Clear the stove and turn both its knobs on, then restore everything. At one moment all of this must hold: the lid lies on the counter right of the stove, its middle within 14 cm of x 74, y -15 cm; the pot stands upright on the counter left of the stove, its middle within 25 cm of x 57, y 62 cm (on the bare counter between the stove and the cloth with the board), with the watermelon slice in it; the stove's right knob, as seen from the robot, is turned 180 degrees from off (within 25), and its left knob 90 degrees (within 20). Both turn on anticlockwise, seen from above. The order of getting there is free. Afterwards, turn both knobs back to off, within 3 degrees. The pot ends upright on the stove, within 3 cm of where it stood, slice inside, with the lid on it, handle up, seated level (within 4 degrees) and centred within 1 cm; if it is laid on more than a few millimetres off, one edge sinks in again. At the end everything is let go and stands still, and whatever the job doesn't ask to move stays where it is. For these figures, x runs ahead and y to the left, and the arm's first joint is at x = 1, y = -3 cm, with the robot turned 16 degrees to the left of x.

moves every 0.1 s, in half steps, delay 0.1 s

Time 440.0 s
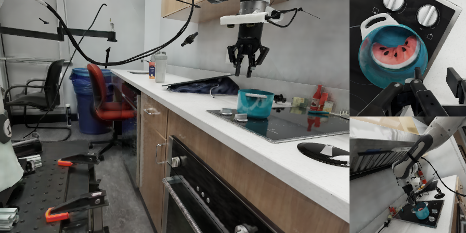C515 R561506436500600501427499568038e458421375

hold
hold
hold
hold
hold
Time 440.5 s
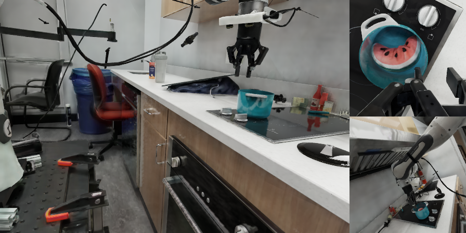C515 R561507436500600500427500568038e458421376

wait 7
R497518499
R496536497
R496554497
R498562496
R499560498
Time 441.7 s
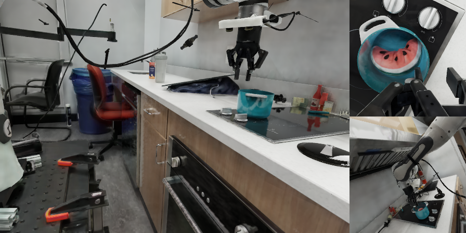C515 R560512435499600499427500568038e458422377

R500550500
R500532500
R500524500
R500520500
R500522500
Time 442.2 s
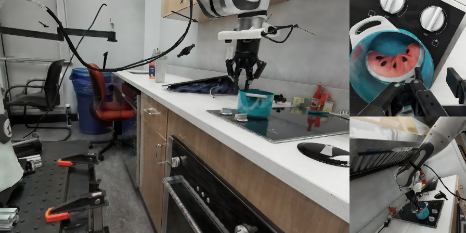C515 R560518435499600498427500568038e460424377

R500524500
R500526500
R498526501
R498520501503498496462
R498514501504498495462
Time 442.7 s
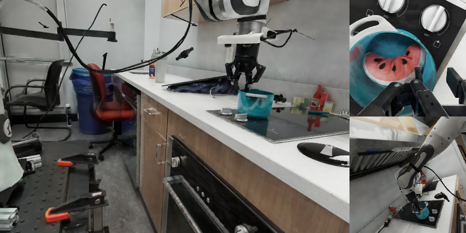C515 R560522435499600498427500568030e460425378

R498508501504498495465
R497504499503498496475
R497504499503498496484
R497504499504498498493
R495504498
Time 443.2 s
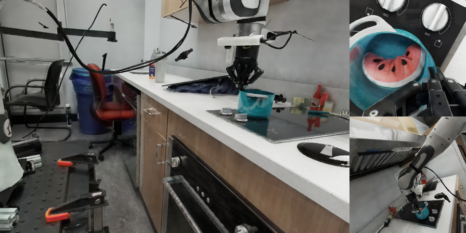C515 R561522436500600499427501568004e460425378

R494504497
R494504497
R494504497
R495504498
R495504498
